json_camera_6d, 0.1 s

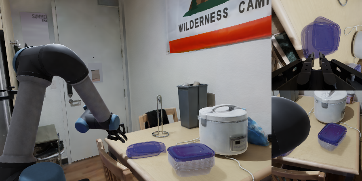R -71 288 1094, 66 72 22, 74 -67 -3, 13. Camera 507, -6 -99 -11
{"arm": {"position": [-0.071, 0.288, 1.094], "rotation": [-0.125, -0.180, 0.976, 0.744, -0.667, -0.027], "gripper": 0.013}}

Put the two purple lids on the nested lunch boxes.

{"arm": {"position": [-0.074, 0.291, 1.097], "rotation": [-0.138, -0.171, 0.976, 0.735, -0.678, -0.015], "gripper": 0.013}}
